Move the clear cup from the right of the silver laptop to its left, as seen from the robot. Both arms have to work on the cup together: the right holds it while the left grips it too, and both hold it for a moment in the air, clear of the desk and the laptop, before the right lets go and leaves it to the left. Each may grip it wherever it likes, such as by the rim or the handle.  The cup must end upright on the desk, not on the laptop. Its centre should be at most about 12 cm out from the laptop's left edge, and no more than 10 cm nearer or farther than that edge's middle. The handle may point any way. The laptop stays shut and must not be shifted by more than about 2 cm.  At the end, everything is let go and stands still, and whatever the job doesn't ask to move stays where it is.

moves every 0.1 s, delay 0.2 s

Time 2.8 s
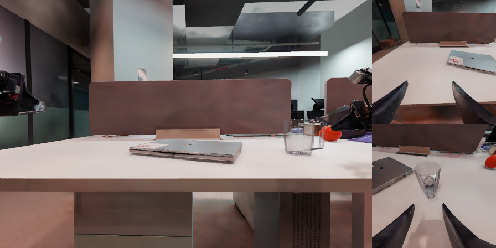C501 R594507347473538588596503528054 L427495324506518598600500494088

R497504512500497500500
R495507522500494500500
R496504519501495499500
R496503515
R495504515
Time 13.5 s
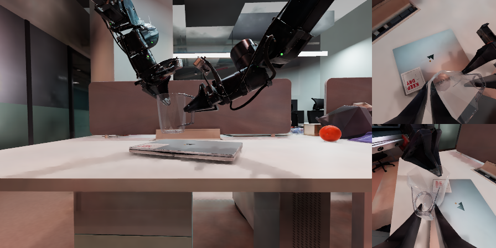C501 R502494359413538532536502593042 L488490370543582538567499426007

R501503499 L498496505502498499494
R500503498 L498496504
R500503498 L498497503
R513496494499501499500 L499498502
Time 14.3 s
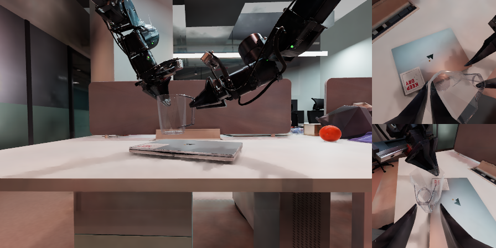C501 R510491357414538535538503592044 L488490371544581540568500426007

R521492488500503500500 L486499510501493500494
R520492490501506500500 L481499514501491500494
R522495487500510500500 L475499518500488500494
R518496491499509500500 L478499515500490500494
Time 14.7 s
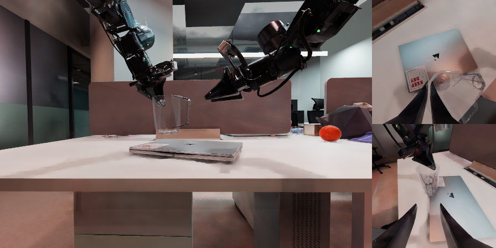C501 R518488353416538539543502590044 L483490375540581544574500433007

R514497497500510501500 L476500517500489500494
R513500496500511500500 L475502518500488500494
R512498497500511500500 L475502519500488500494
R512497498501511500500 L472501521500486500494
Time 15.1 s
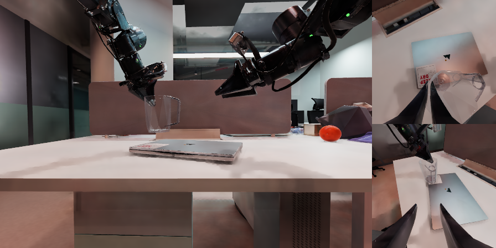C501 R524487348421538549554503584044 L473489381533581549583500444007

R513498497500512501500 L471500522500486500494
R511499497500511501500 L474501519500488500494
R511498497501511500500 L471502519499487500494
R512498496501512500500 L470503520499486500494
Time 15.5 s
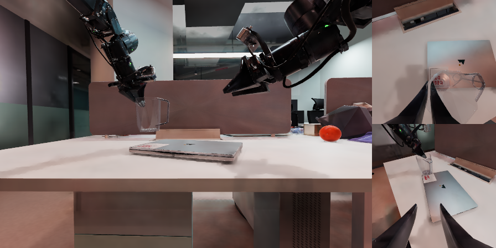C501 R528485347429538559564503576044 L462489389524580555591501460007

R511498497500511500500 L474503518499487501494
R511498497500511500500 L472504518499487501494
R513499496500512500500 L470505519499486500494
R512501496499511500500 L473506518499487500494
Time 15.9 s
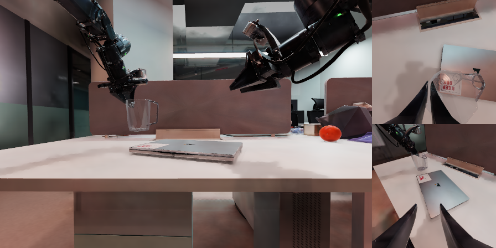C501 R532484345437537568574501568044 L452489396514580558597501475007

R512501497499511500506 L473515516499488501494
R512501496499512500506 L477522514499489501494
R512501496500511500500 L481524514499491500494
R509502498500508500500 L487517510500493500494
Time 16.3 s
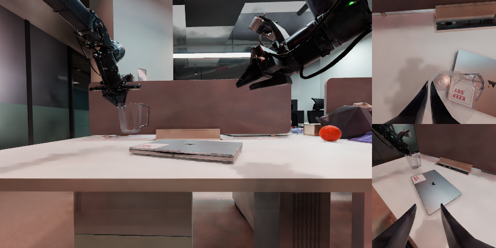C501 R536483343446536576582501558050 L442493402505580559600501490007

R508502498499507500500 L491516506500496500494
R508502498499507500500 L495515504
R508502498499507500500 L497517503500498501494
R507502498499506500500 L497517503
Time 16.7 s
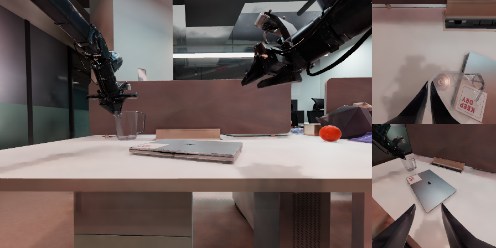C501 R539482341452536580586501550050 L438499405502580559600500496007

R506502498500505500500 L497513503
R504503500500504500500 L498509502
R504502500499504499500 L498508502
R504501500500505500500 L498509501
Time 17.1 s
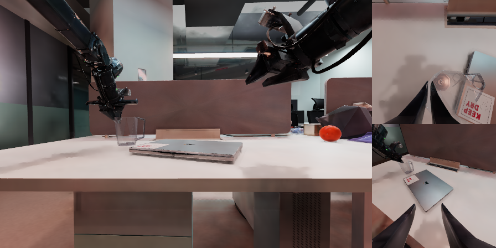C501 R540482340457536583589501546050 L438503405501581559600501498007

R505500499500505500500 L498511501
R506500499500505500500 L498512501
R505501500500504500500 L499509501
R503503500 L499506501
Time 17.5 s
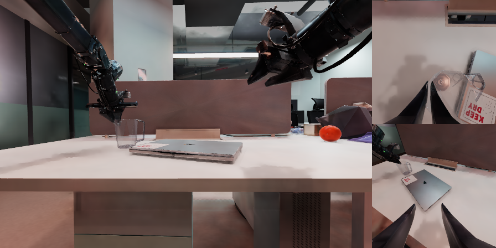C501 R541481340460535584591501542050 L438506405501581559600501498007

R502503501 L499503501
R501502501 L499504500
R501502501 L499504500
R501502501 L499504500
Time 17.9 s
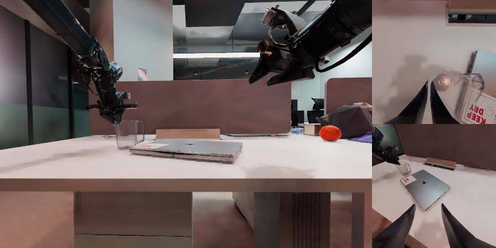C501 R542482339461536585591502541050 L438506405501580560600501498007

L499503500
L499503500
L499503500
L499503500
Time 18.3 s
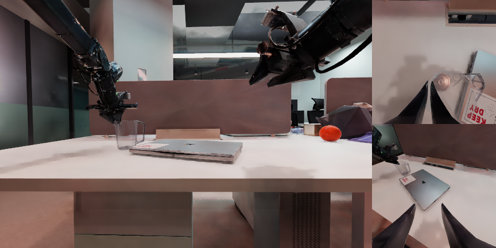C501 R542482339462536585591501540050 L438506406501580560600501498007

L499503500
L499503500
L499502499
L499502499499499500527
L499502499499499500527
L500501499499500500520
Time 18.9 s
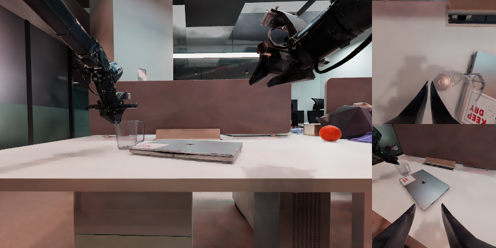C501 R542482339462536585591501540050 L437507406500580560600501498013

L501497499
L501497499
L501497499
L501497500
